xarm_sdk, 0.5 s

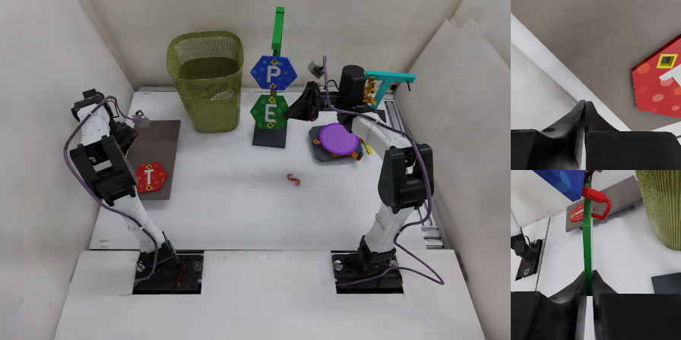R 399 -58 270, 6 100 -6, 91 -8 -40, 6. L 353 494 101, 16 -6 -99, -58 -81 -5, 0. Camera -190 44 943, 50 -1 -87, -1 -100 0
right.set_servo_cartesian([398.8, -58.4, 270.3, -98.3, -66.3, 4.0])
right.set_gripper_position(55)
left.set_servo_cartesian([353.3, 493.8, 100.9, -177.1, -9.3, -36.3])
left.set_gripper_position(0)

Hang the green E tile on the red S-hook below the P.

right.set_servo_cartesian([410.2, -60.3, 263.1, -100.0, -71.2, 5.5])
right.set_gripper_position(0)
left.set_servo_cartesian([353.2, 494.1, 100.9, -177.1, -9.2, -36.3])
